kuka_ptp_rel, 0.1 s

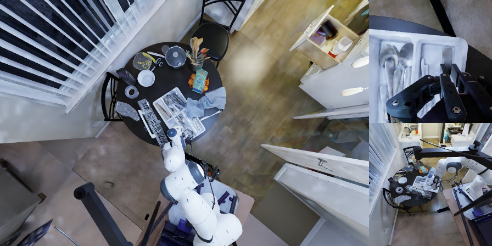R joints 59 68 -6 -105 11 159 -17, 301 365 84, -11 -22 -97, -90 44 1, 13. Camera 390 368 1441, 5 2 -100, 44 -90 0

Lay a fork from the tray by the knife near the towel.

PTP_REL {A1 0.00, A2 0.06, A3 0.00, A4 0.10, A5 0.00, A6 -0.05, A7 0.01}
GRIP(0.0)
